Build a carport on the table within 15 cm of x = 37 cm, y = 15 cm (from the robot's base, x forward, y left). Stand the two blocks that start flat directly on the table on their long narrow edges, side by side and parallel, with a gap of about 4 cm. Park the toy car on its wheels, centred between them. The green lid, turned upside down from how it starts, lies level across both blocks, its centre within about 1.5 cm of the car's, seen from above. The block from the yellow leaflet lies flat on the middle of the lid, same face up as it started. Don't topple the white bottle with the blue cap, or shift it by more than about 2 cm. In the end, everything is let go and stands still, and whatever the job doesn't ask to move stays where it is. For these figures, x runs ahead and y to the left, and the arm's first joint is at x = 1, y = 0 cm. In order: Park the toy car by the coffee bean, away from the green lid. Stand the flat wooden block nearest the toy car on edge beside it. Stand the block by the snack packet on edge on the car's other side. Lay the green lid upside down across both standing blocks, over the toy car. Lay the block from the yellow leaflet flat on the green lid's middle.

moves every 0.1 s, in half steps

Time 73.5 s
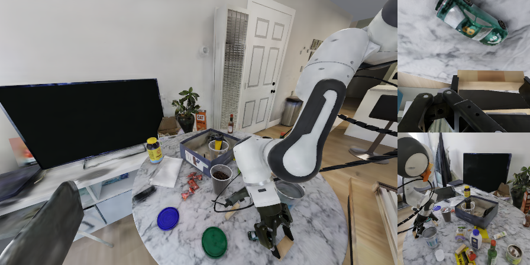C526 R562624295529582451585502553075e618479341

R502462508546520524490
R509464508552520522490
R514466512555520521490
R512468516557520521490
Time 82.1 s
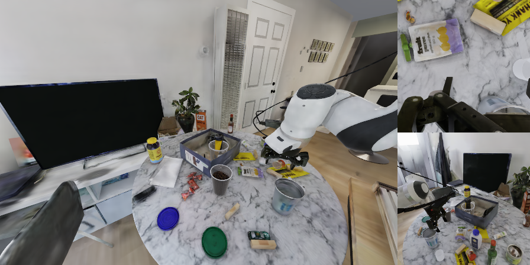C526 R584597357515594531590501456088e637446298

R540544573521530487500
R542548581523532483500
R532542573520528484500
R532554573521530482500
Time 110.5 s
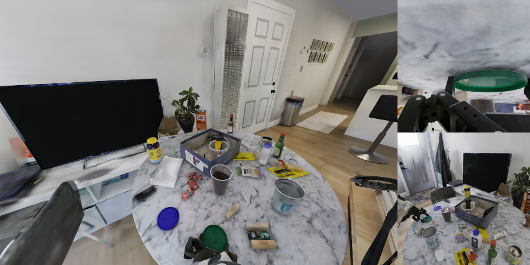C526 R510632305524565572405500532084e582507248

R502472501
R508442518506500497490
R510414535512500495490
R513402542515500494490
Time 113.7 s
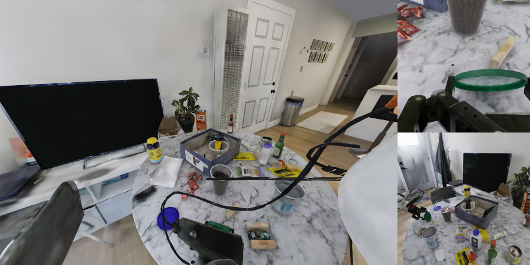C526 R514621311527548583595499470084e577500265

R471528474504504500490
R471536474502504501490
R472546473
R474550476483504506490
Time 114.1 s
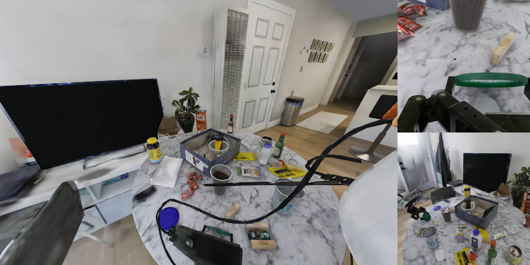C526 R513622308526547584596499471084e577502265

R477552480467506514490
R479552484452506517490
R488544493444508519490
R498532499442510518490
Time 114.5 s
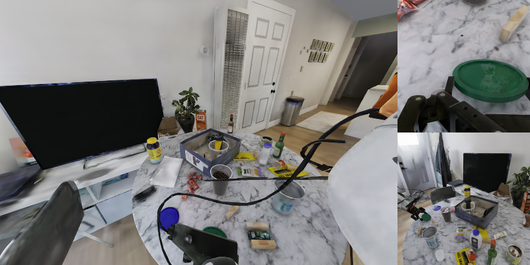C526 R509628304521563574596501472085e577499269

R503522502444510514490
R510518499453508510490
R511518497463508509490
R511516497475506504490
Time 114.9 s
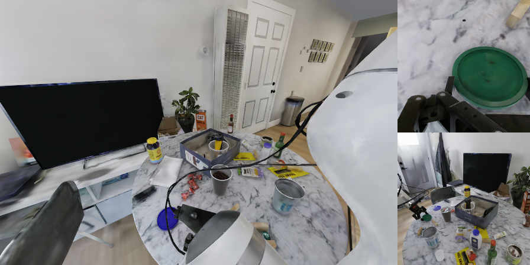C526 R508629304516579559596502471084e579491278

R511516497481506501490
R511508497487506499490
R510498499489508499490
R513480501492512498490
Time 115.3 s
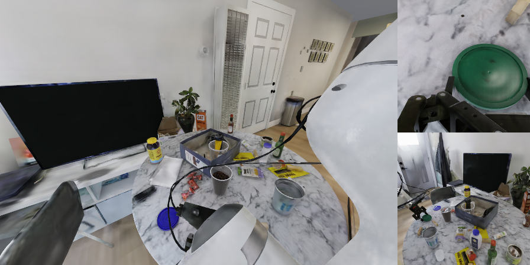C526 R509630304515581556596501471084e580489280

R514462503495514497490
R521454507497524496490
R530448512500534496490
R542452515503544495490
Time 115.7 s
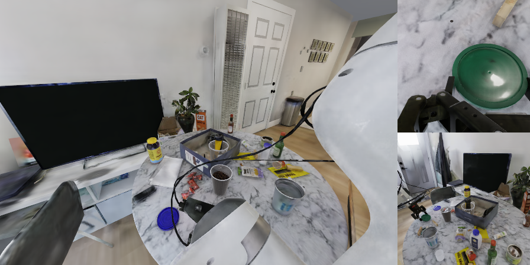C526 R512626303521582553593500463084e581486280

R549460514506554494490
R555468512507558495490
R553472511508560493490
R551476510508560493490
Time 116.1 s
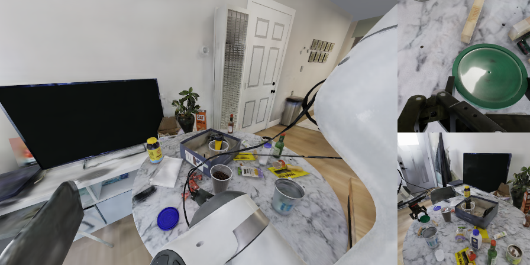C526 R521623304535580549582499442084e582485281

R547478510508562493490
R544482511508562493490
R542484512508562493490
R542488512507562492490
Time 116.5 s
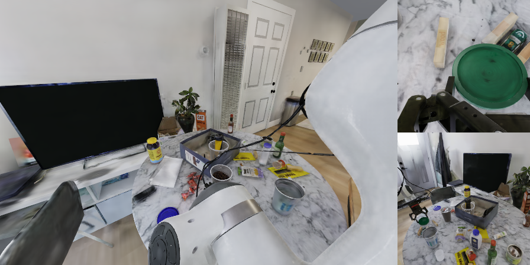C526 R530622305550577540563499423084e582485283

R541490509508562491490
R541492509506560490490
R539494508506560490490
R537496507506560490490
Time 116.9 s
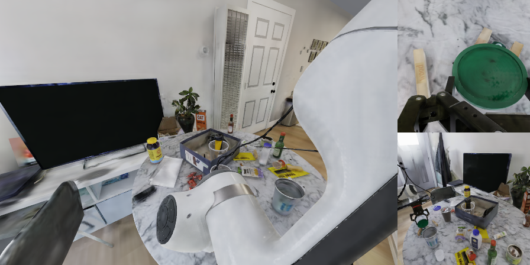C526 R538621306561574527541499409084e582485286

R534496505504558489490
R522496506503546490490
R516496504503540490490
R512494502502536492490
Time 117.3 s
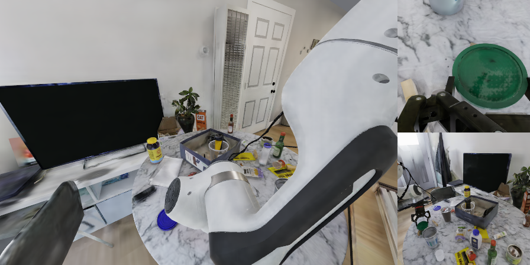C526 R544621307568572515522500402084e582486290

R510494499502534492490
R510494499502532492490
R507494499500526491490
R504500500500526491490
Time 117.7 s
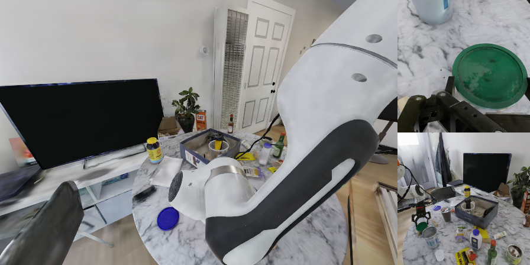C526 R547621307570571508511500401084e582486291

R503504502500528491490
R501506503499526493490
R495504504499522493490
R489500503500516496490
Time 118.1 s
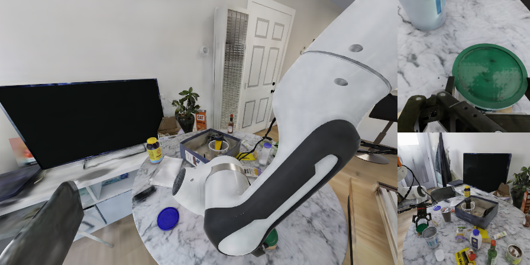C526 R549622307572570502504500400084e581487293

R486496501500512496490
R485494498500510496490
R485494498500510496490
R483496502500508496490
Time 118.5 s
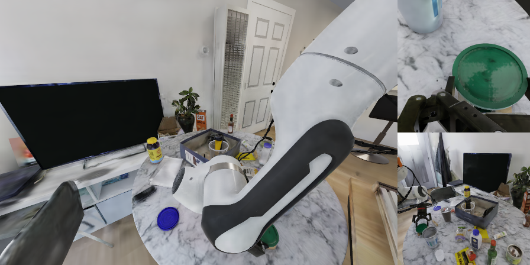C526 R549622306573569500501500400084e581487293

R484498505501506498490
R486500504
R492500502
hold
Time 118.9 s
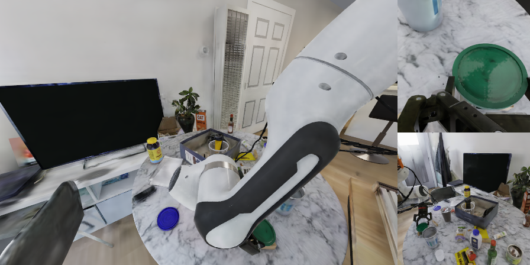C526 R547622307573568499498500400084e580490294

hold
hold
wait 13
R505502498500500491490
R507506499498500483490
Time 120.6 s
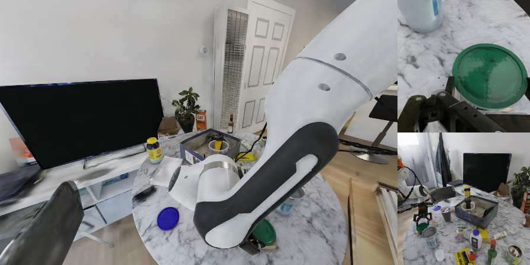C526 R548621307575567498498500400084e580490294

R504514500499500477490
R497526501499500474490
R490532501499500481490
R486534501500500488490
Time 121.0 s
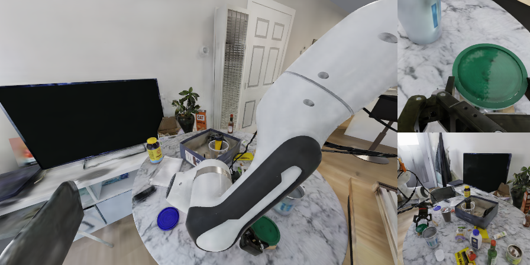C526 R550622307581559498498500400084e577496294

R483532502499500493490
R483524502
R484522500
R486520501
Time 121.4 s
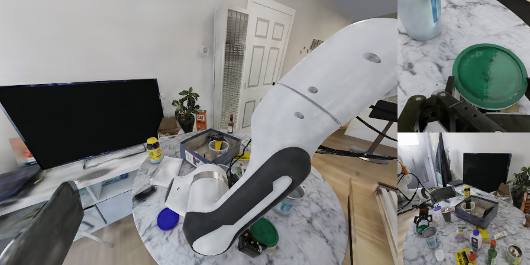C526 R549624307582557498498500400084e576500294

R488520500
R488518500
R488516500
R488514500
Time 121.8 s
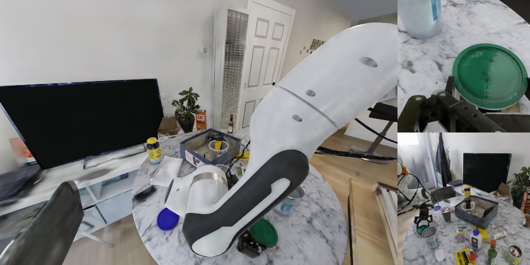C526 R549625307582557498498500400084e576501294

R488512500
R490512501
R491512500
R494510499
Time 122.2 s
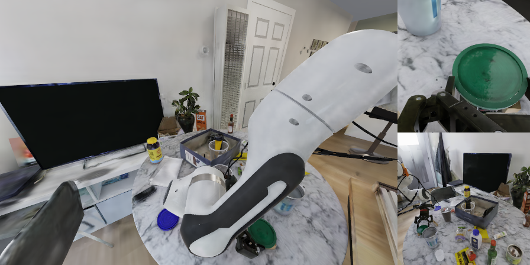C526 R548626307582557498497500400084e575502294

R496506500
hold
hold
R500496500
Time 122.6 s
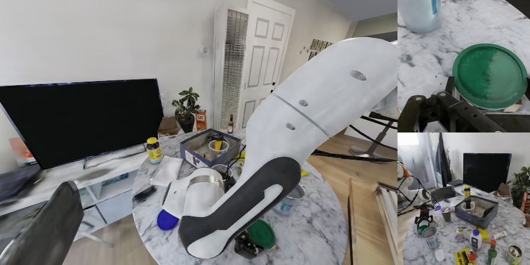C526 R548627307583556498497500400084e575504294

R502496501
R503496499
R504496500
R504496500
R504496500
R504496500
R504496500
R504496500
R504496500
R504496500
R502496501
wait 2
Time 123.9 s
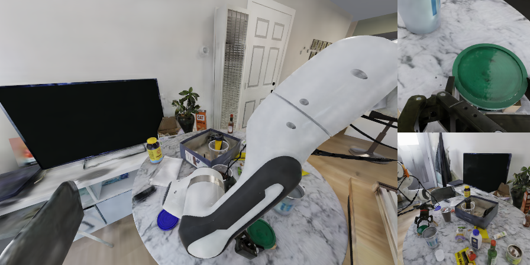C526 R548627307583556498497500400084e575504294

hold
hold
hold
hold
hold
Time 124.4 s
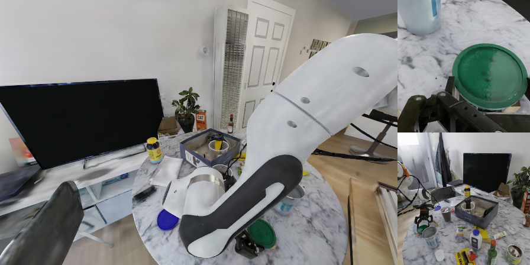C526 R548626307583556498497499400084e575503294

R499504502502500501514
R499504502502500501505
R500504500502500501505
hold
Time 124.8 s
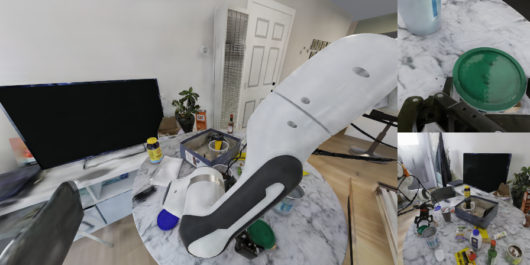C526 R548626307583556498498500400088e575503294

hold
hold
hold
hold
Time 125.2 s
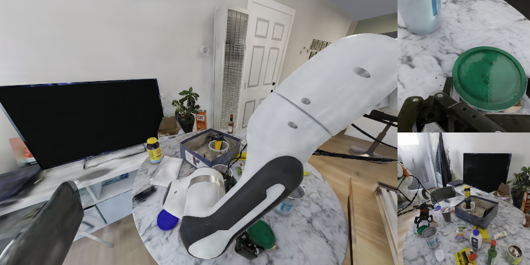C526 R548627307583556498498500400088e575503294

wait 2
R493494501
R488488500
R474472501
R460458503
R471438516501502503461
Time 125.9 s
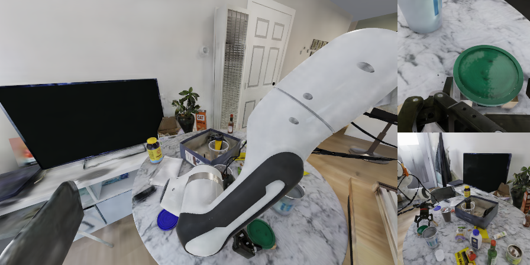C526 R545624307582558498498500400087e576501294

R487426527499502506461
R528414548500504512463
R568406563498506515473
R596404574497506521482
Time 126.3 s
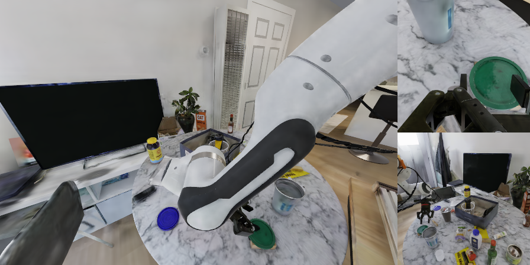C526 R546614314578563497495502400053e580491295

R614400580495506525492
R623402580497504526500
R625402579499502527500
R617424570500500525500
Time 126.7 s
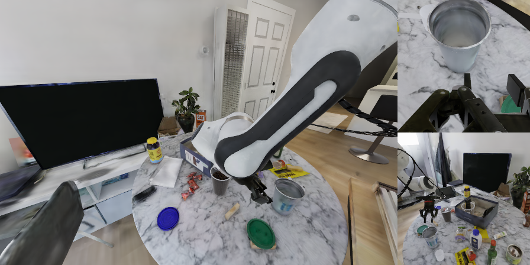C526 R561601327569572492489500401049e595470299

R605444561501498523500
R594460557502498522500
R564476541501496514500
R561486543502496513500
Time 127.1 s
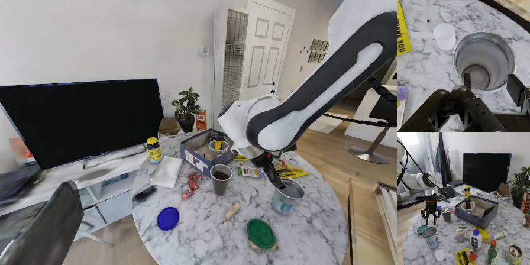C526 R574595334562578491485499401049e609458300

R560492552502494513500
R568496563503496515500
R556494556502496513500
R557490557502496513500
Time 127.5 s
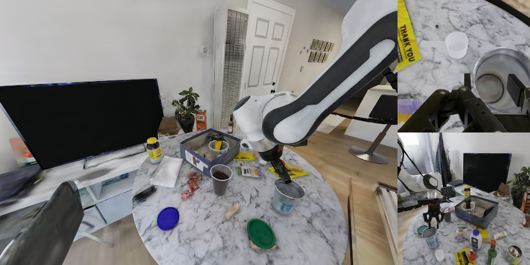C526 R584596341556582490484499401049e616455301

R560488561504496514500
R566488567505496516500
R553488557504496514500
R556488559504496514500
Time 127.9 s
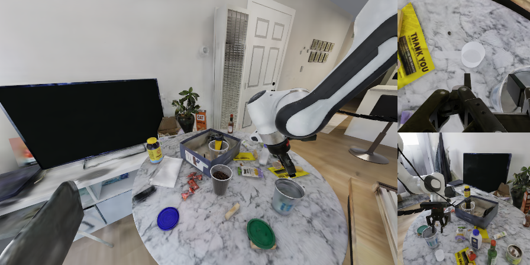C526 R593596348550586490482499402049e623452302

R559488563504496514500
R567490569503496515500
R553490557503494511500
R556498559505494512500
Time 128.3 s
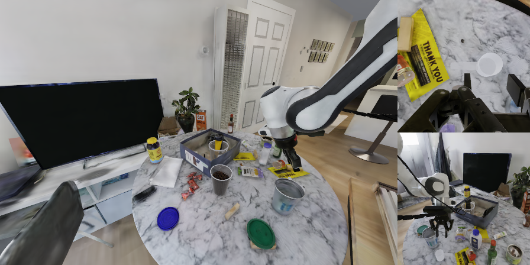C526 R602596356544589490480499402049e629450303

R557504562506496515500
R564512570506496515500
R550506558503496511500
R552514559504496509500
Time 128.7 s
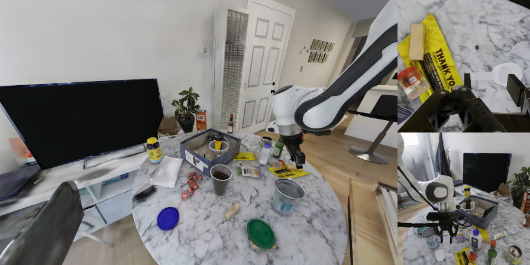C526 R610599362537592490478499402049e632449305

R549524560505494512500
R557534566507496513500
R548530557504496509500
R554538560502496508500
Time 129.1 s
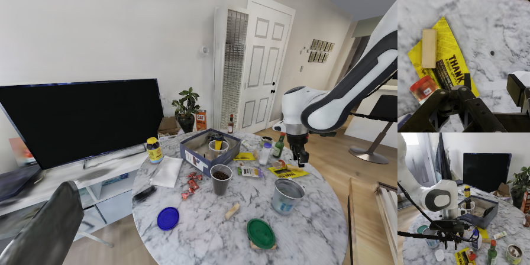C526 R618603368530595492477499403049e634449308

R552544563504496509500
R557552571503498511500
R547544559502498508500
R550548562502498508500e482532561
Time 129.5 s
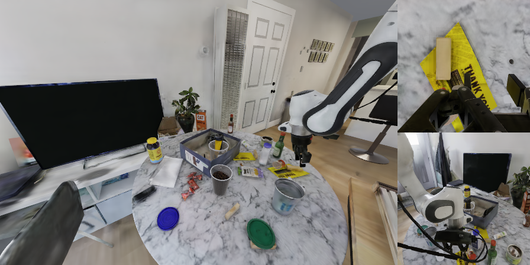C526 R625609374524597494475500403049e632452313

R547552563502496508500e485536567
R546554565501496510500
R537548557501496507500
R524548555500496504500
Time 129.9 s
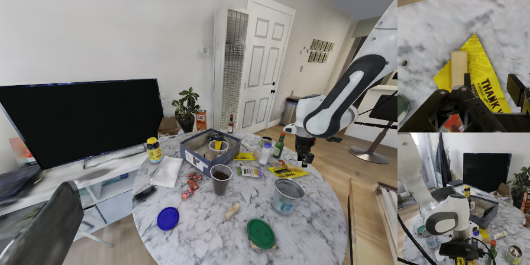C526 R633614380519598495474500404049e632455319

R510546552500494504500
R502544549501494503500
R501542547499494502500
R501540544
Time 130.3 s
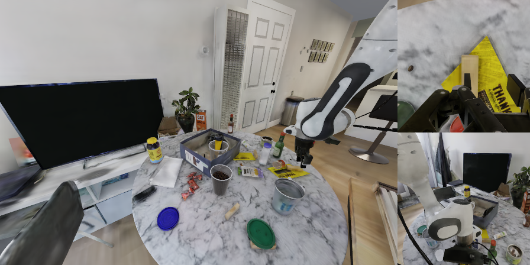C526 R635618383518598496473500404049e631458324

R498536540499494502500
R496534539499494502500
R494534536499494502500
R492532535499494502500
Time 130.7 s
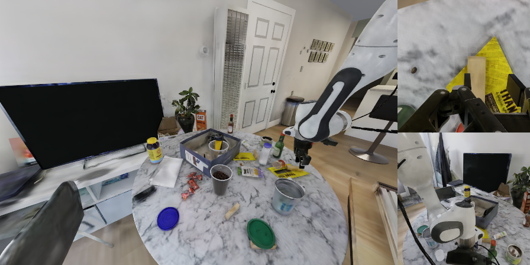C526 R636621385517598496473501404049e630460327

R491530532499494502500
R491526529497494501500
R492522527497494501500
R491518525497494501500
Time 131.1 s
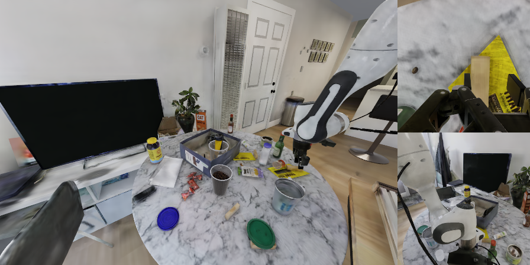C526 R636623386517598496473501404049e629461329

R492516523499494502500
R492516523499494502500
R493514521499494502500
R494514519
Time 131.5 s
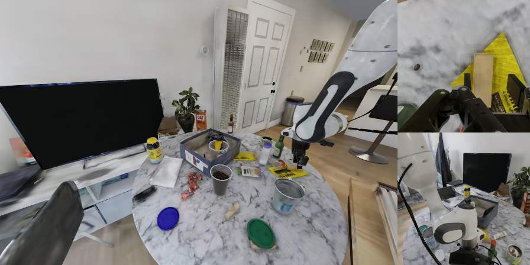C526 R635624387517599496475501403049e629462330

R497512514
R498508508
hold
hold
